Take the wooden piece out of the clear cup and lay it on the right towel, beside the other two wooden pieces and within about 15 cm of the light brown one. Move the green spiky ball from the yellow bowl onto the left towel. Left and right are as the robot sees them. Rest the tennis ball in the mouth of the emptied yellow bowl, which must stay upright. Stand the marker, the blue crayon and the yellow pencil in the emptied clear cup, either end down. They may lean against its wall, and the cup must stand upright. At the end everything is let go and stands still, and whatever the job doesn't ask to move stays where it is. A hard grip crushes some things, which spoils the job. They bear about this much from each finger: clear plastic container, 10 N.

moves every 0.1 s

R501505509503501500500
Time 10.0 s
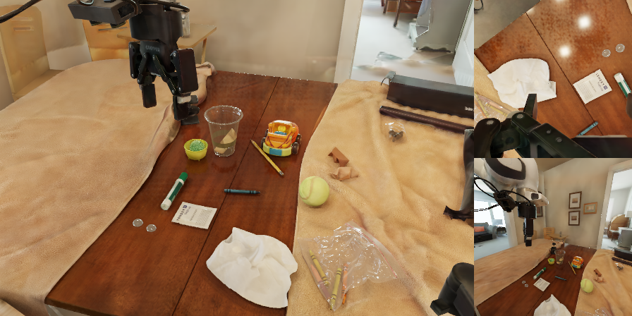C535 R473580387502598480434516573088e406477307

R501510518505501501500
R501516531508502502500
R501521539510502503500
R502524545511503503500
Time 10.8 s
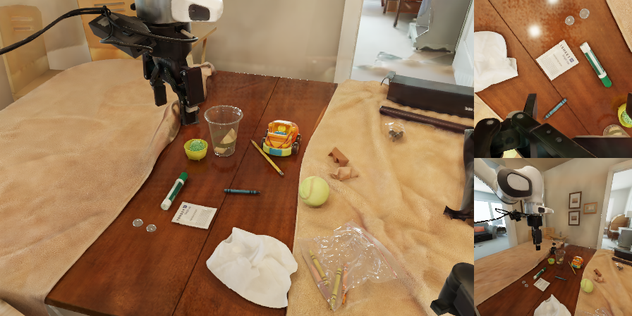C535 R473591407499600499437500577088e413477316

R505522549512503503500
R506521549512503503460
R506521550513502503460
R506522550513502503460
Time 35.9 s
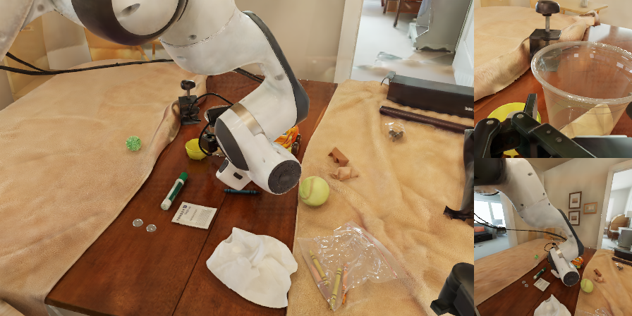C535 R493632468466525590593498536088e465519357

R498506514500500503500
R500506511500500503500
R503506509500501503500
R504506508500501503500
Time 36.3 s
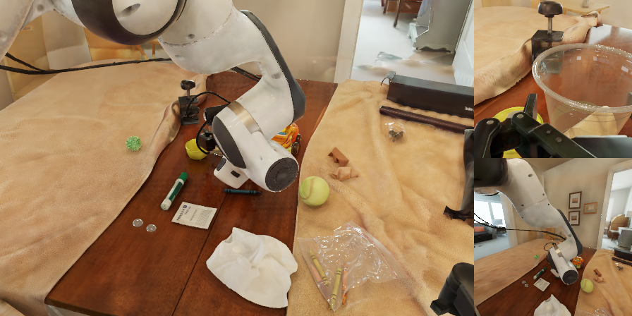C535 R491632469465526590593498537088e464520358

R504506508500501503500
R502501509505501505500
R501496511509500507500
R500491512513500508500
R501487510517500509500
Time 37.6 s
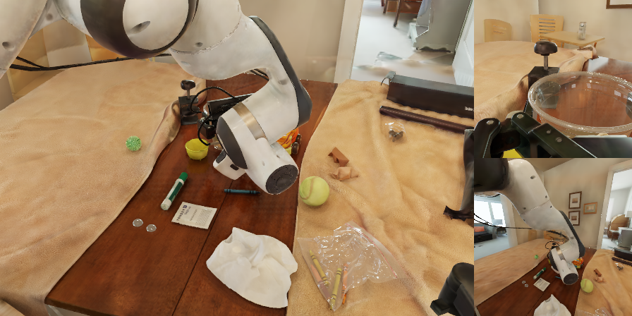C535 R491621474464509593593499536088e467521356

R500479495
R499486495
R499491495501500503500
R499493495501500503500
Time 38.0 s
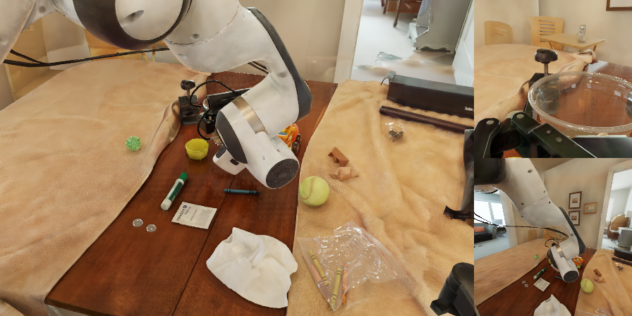C535 R491619474464509593593499536088e466519355

R500494496
R500494497
R500495498
R499497499
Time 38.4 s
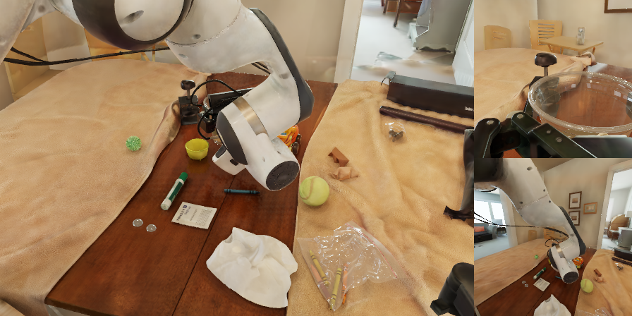C535 R491617473465507593594501535088e467518354

hold
hold
hold
hold
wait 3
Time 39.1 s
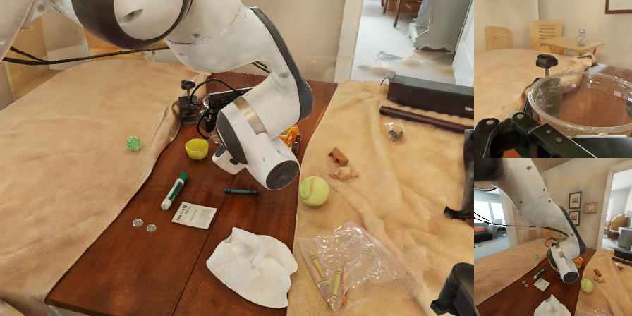C535 R491617473464507593593501536088e466518354

hold
hold
hold
R509499495498500504500
R518498489497500509500
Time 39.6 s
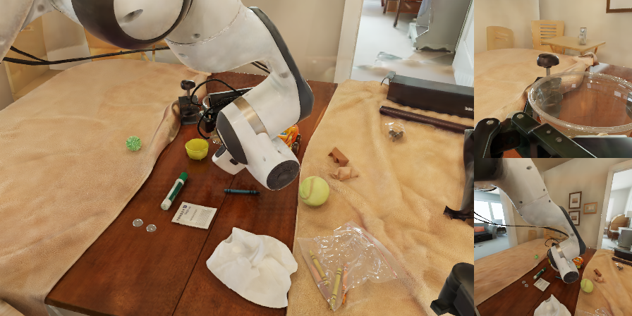C535 R491617472464508593593503536088e467518354

R530495481495501514500
R540493476494501517500
R545492473493502519500
R545492473493501520500
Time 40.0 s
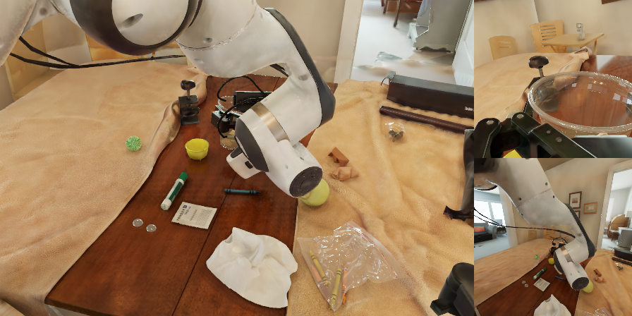C535 R501615465463508593592521534088e469518350

R543492475493501521500
R542493476493501521500
R541495477493501521500
R542496478493500521500
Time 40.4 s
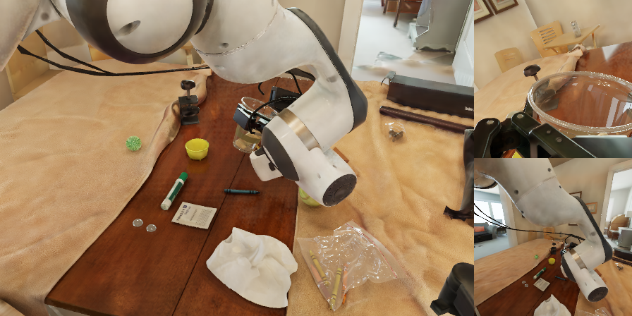C535 R513612456463507593585542531088e472519345

R543497478494500521500
R544499478494500521500
R545501478494501521500
R545502478494501521500
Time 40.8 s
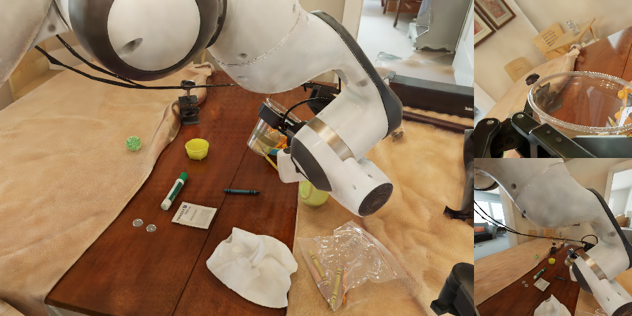C535 R524610447463507593574562525088e476521341

R545502478494500521500
R545503478494500521500
R545504478494500522500
R546505478494500522500
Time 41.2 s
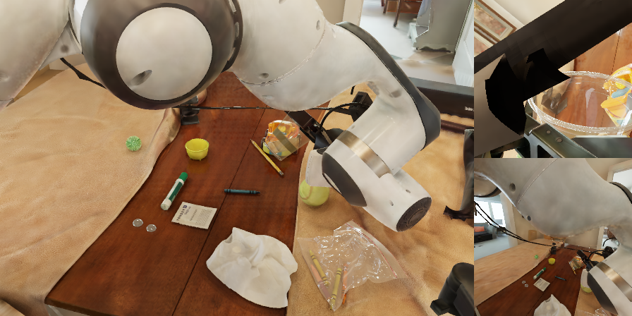C535 R536609439463505593559578519088e480526338

R546507478494500522500
R546509478494500521500
R545513479494499521500
R545516479494499521500
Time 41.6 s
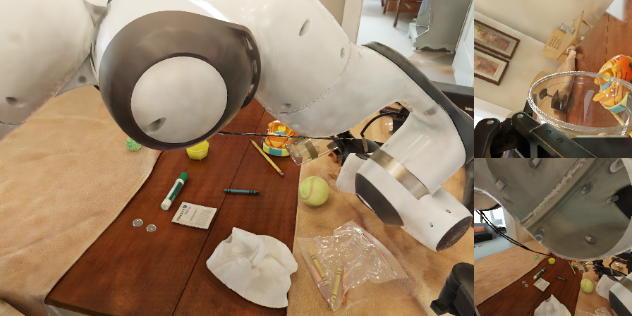C535 R548610430463504593540591512088e484533334

R543521480494499520500
R540523482495499518500
R532521487497499514500
R526520491496499513500
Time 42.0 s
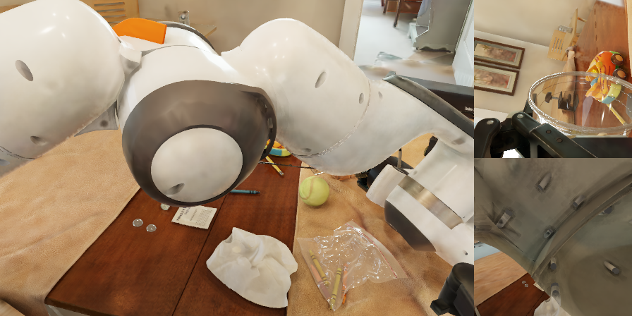C535 R558614424463503593522597505088e488544331

R522519494495499512500
R518516496495499510500
R515515498494499510500
R511515499493499510500
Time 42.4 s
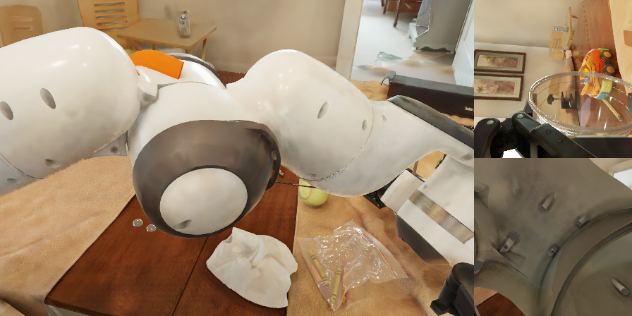C535 R562618421463505593509600498088e489552330

R508513500494499508500
R506513501493500508500
R504514502492500508500
R504513503493500507500
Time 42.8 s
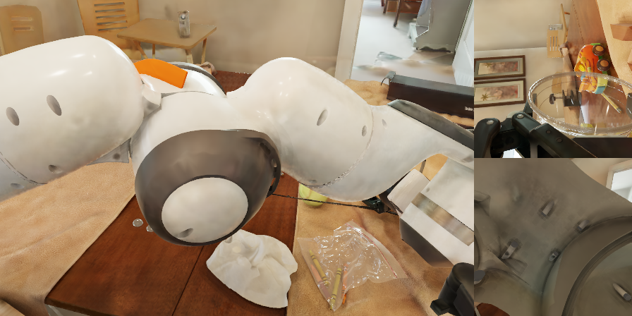C535 R563621420463508592498600491088e489554330

R504513504492500507500
R504514506492501508500
R504513507493501507500
R504512507494501506500
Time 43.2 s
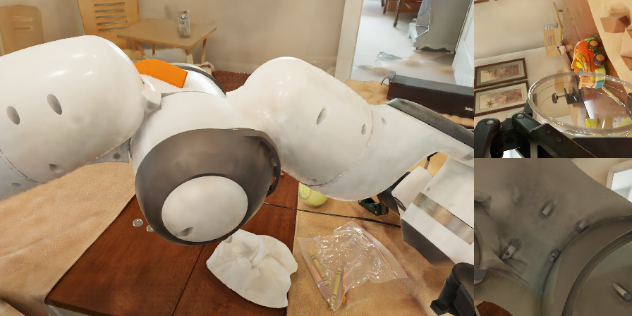C535 R563622420462510592488598485088e489554330

R504511507494501506500
R505510506495501505500
R505510506495501505500
R505509506496502505500
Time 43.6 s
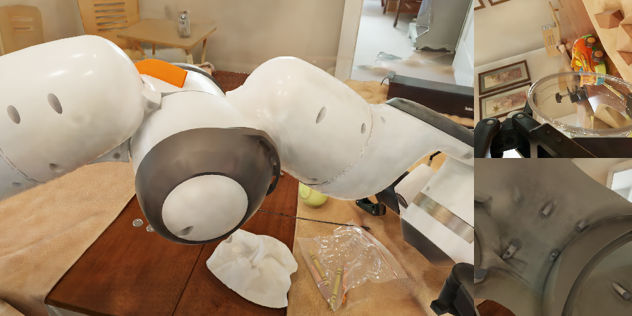C535 R562622420461511592480596481088e489554330

R505509507496502505500
R505509507496502505500
R505509507496502505500
R505509507496502505500
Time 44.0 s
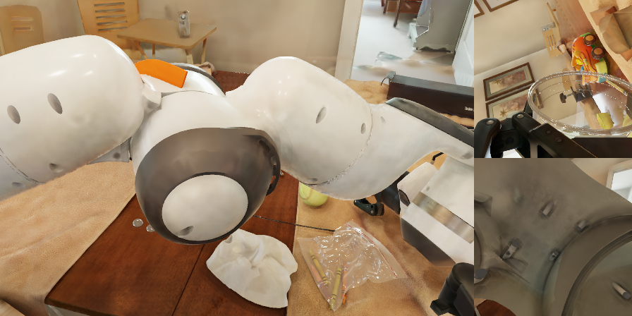C535 R562622420462511592473594478088e489554330

R505509507497501503500
R505509507
R505509507
R505509507
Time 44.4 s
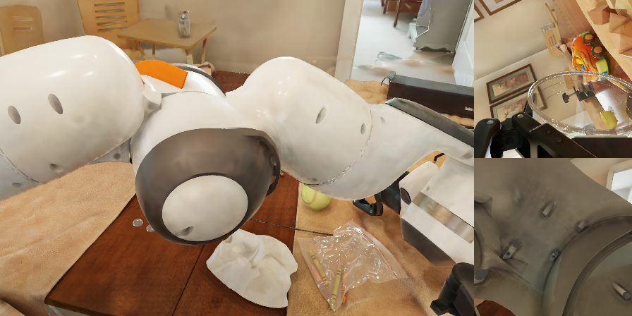C535 R562622420462511592469592476088e489554330

R505508506
R504507506
R504505505
R503502503
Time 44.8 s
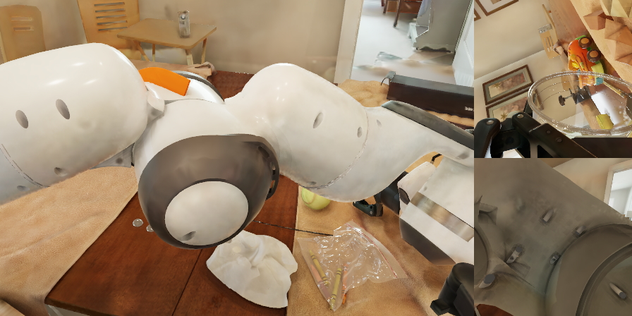C535 R563625421461513591471592475088e489557331

R503500501
R502498499
R502498499
R501497499
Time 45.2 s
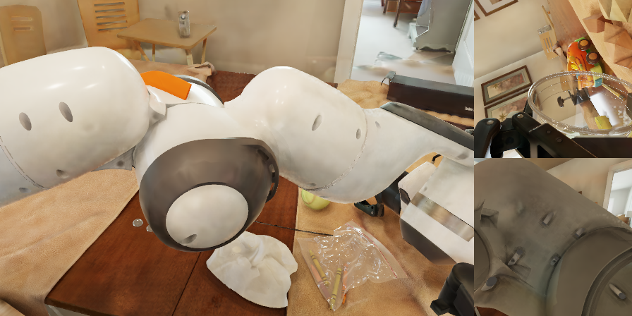C535 R564625421462513591472593475088e489558331

R500498500
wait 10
R500498499
R500498499
R500498499
R500498499
R500498499
R500498499
R500498499
R500498499
hold
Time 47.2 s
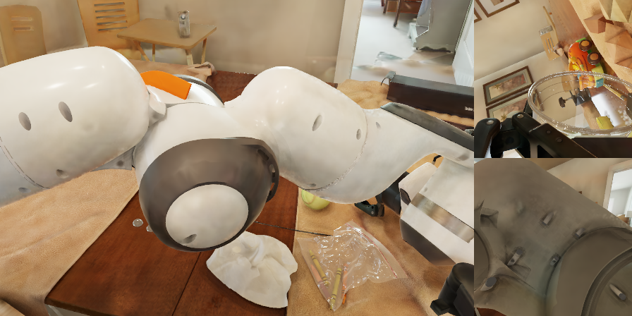C535 R564625421462512592471593476088e489557331

hold
hold
hold
hold
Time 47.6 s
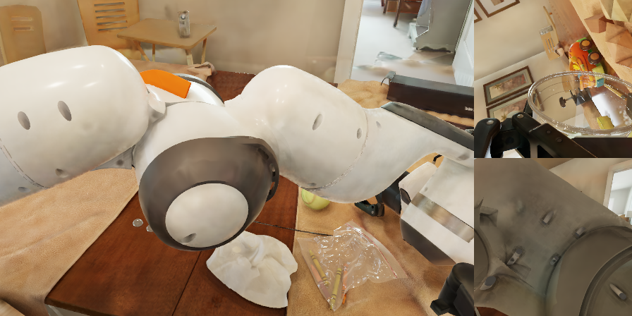C535 R564624421462512592471592476088e489557331

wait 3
R494493499504500497500
R490486498507499494500
R485480498510499491500
R483475498512499489500
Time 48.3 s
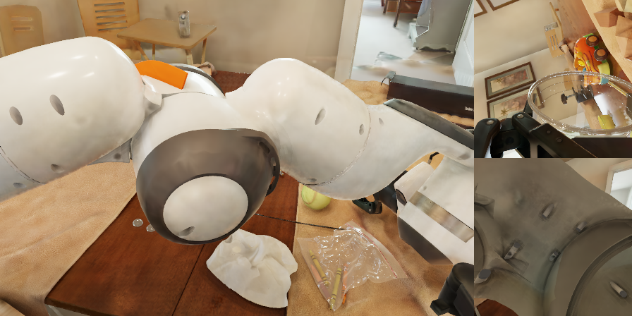C535 R561621421462509592476595481088e489553331

R481473506513499485500
R479472514512499482500
R477472524512499478500
R477472530511500476500
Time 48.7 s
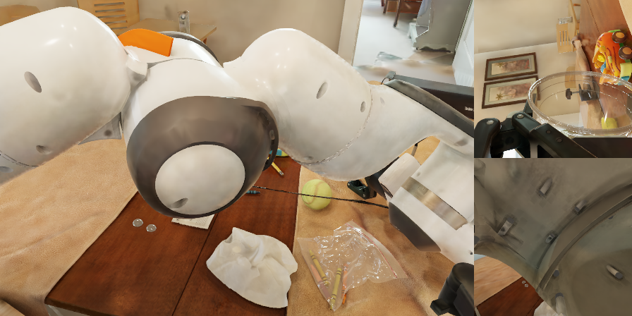C535 R556612425461502592493600494088e488545331

R476478535509500474500
R475482536508501473500
R472489535508501472500
R470494533508501472500
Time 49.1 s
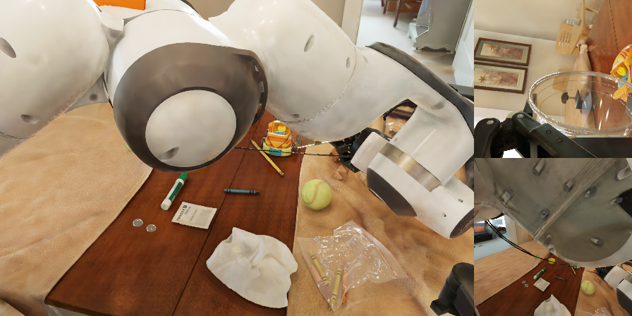C535 R548606436460503591519598505088e485536335

R468500530509502472500
R467503528509502472500
R466507526509502472500
R465508525509502471500
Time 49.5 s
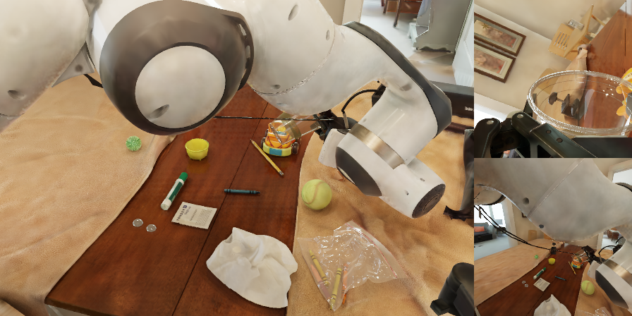C535 R538605445460503592544588516088e481529338

R465510525508502471500
R464511525508502471500
R463512525508502472500
R463512524508501472500
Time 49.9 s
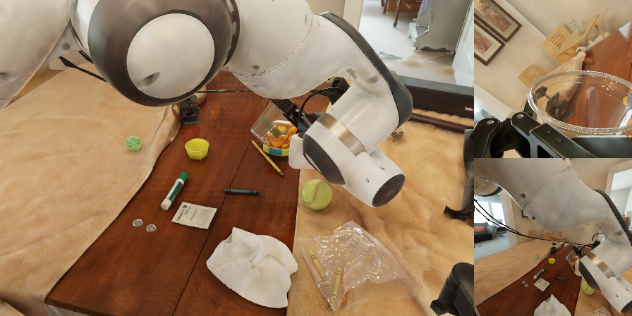C535 R525607453460504592566571525088e478524341

R464514523508501472500
R465514523508502472500
R465515523508502472500
R465515523508502473500
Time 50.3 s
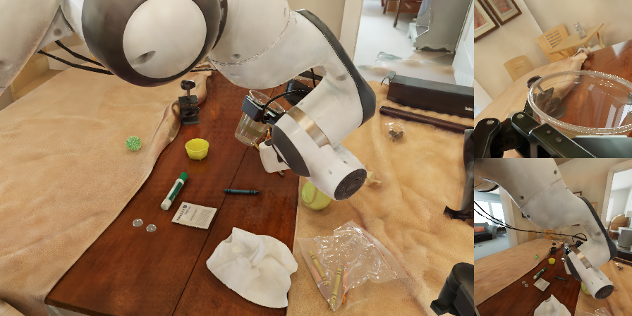C535 R513611460461505592581548532088e475521345

R465515523508501473500
R468514522508501474500
R478511516505502480500
R483510514504502482500
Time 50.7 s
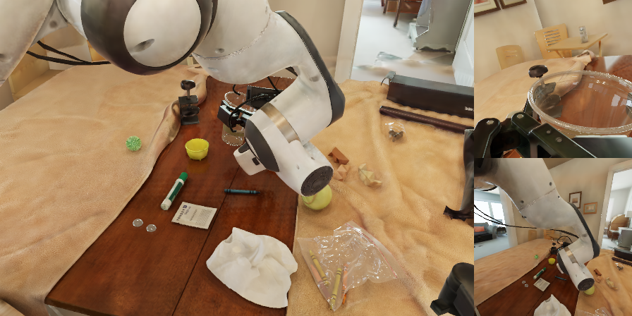C535 R502614466461505592590526536088e472520348

R487509512504502484500
R489508511503502485500
R491508511503502487500
R495507509501502490500
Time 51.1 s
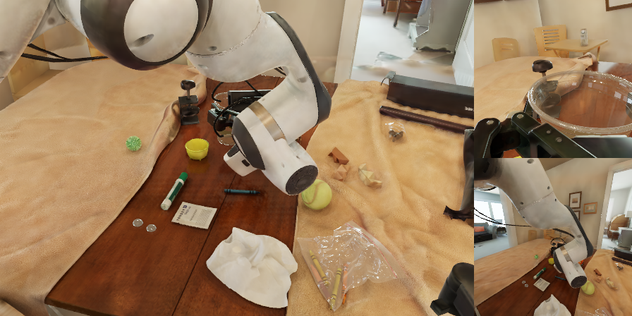C535 R496615469462505592592513537088e471520349

R497506508501502491500
R498506508500502492500
R498506508500502492500
R498506508500502492500
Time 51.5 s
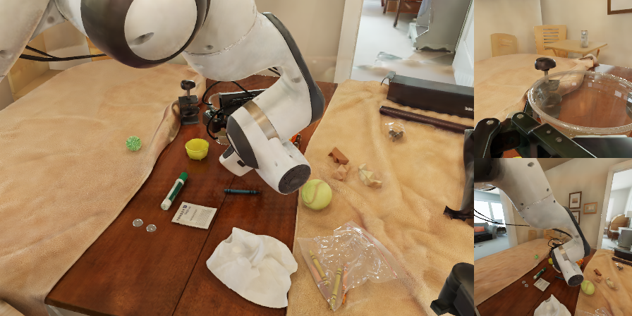C535 R494616470462505592592506538088e470520350

R498506508500502493500
R499506508500502494500
R502505506499502495500
R504505505499502496500
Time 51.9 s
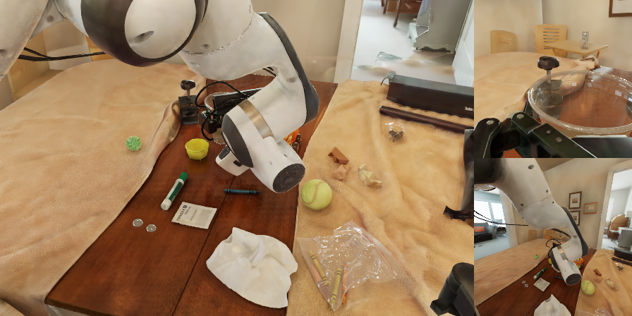C535 R492616472462505592592501538088e470520351

R506504504499502497500
R506504504498503498500
R506504504498503498500
R506504504498502498500
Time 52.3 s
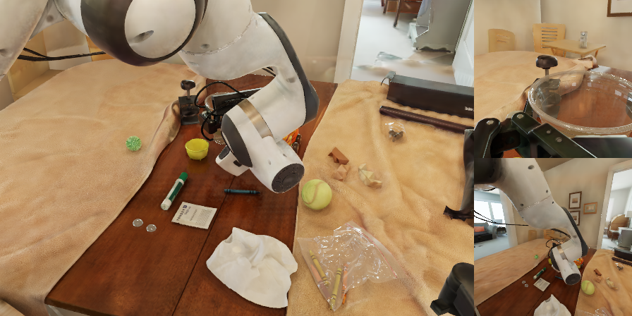C535 R492617472463506593593501537088e470520351

R504503503
R504502502
R504501502
R503501501
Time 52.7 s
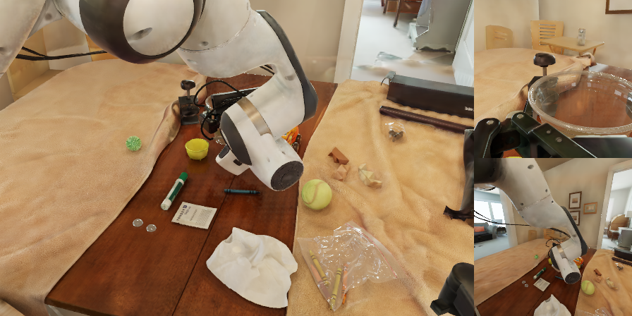C535 R493617472464507593593500536088e469519351

R503501501
R502501501
hold
hold
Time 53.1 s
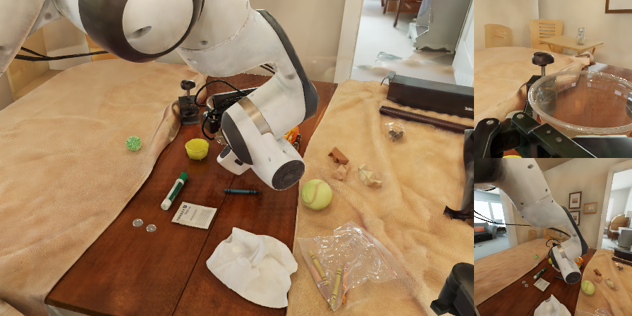C535 R493617472464508593593499536088e469520352

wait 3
R499509500
R499516500
R499521501
R499524502
R500523502
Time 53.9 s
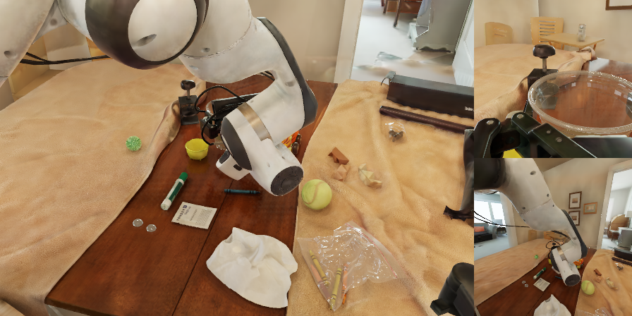C535 R493622472464509593593501536088e470522353

R500520502
R501518502
R501516502501500499500
R501515501497500498500
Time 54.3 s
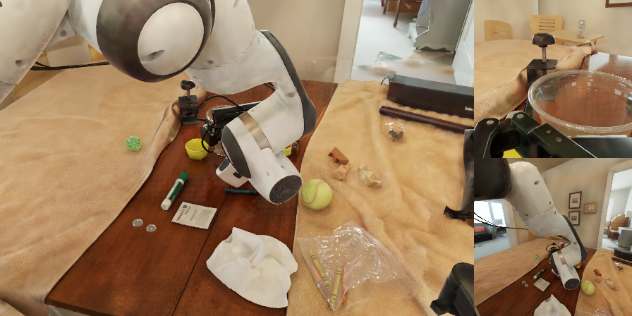C535 R493626472464509593593501536088e471525354

R501514500494500497500
R501514499492500496500
R500512498491499496500
R499510496490499496500
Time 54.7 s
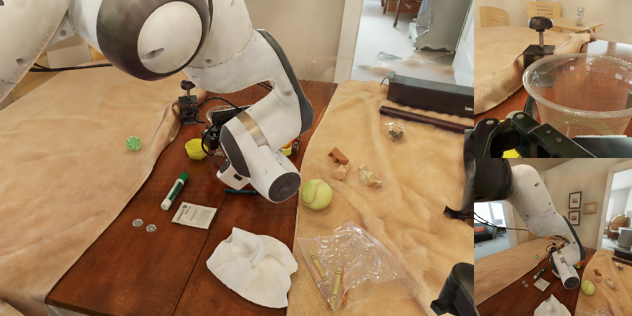C535 R493631472466516593594500535088e470525355

R499508495489499496500
R498504495491499498500
R497500494494498499500
R496499494496498500500
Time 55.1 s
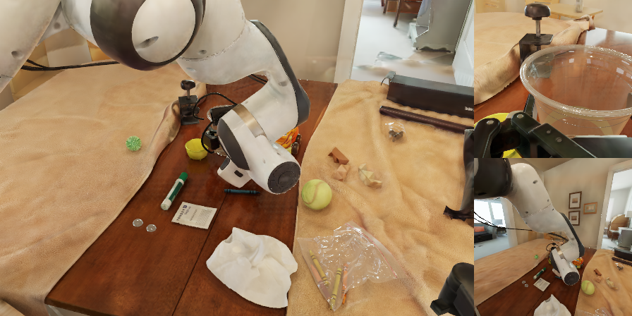C535 R494632473467522592594499534088e468524356

R496500493497498501500
R496500492497498501500
R495500493497498501500
R495499494
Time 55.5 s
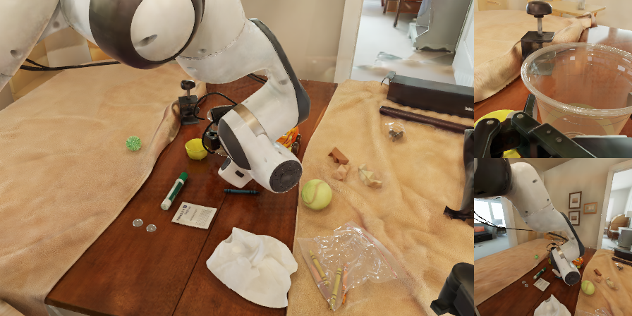C535 R494633472466524591593500535088e468523356

R496498496
R498498497
R499499498
hold
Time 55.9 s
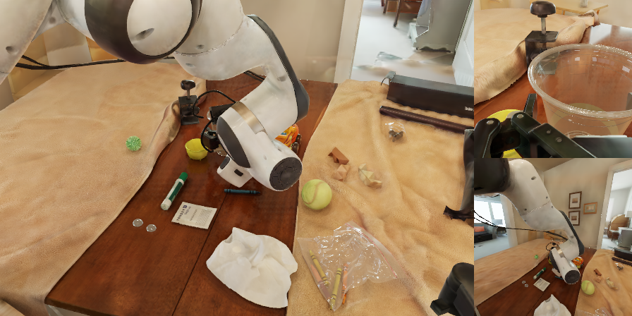C535 R493632471465525590593500536088e468522356

hold
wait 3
R502500496
R502500492
R504499487498500499500
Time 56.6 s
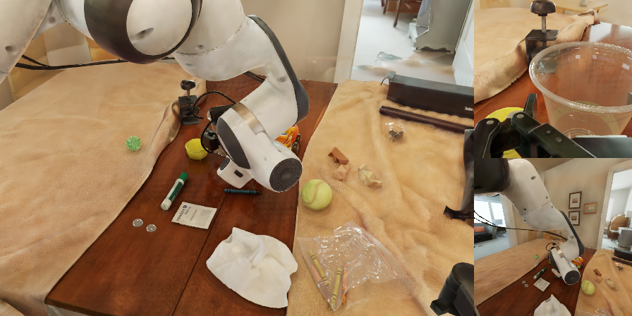C535 R493633470465525590593501536088e468522356

R504498484497500498500
R505496483496500498500
R505495483495500498500
R506495480493500498500
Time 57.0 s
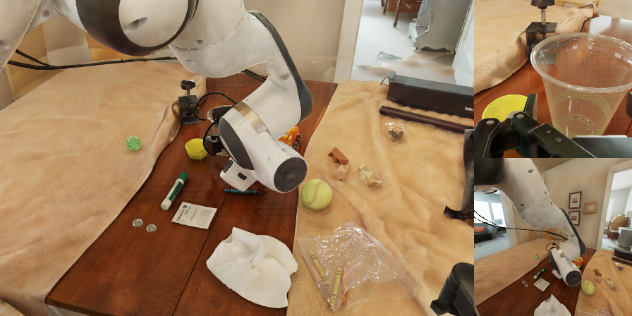C535 R495633465466530589593500536088e467519354

R507495476492500497500
R511494470491498495500
R513493466489496493500
R518493466488492489500
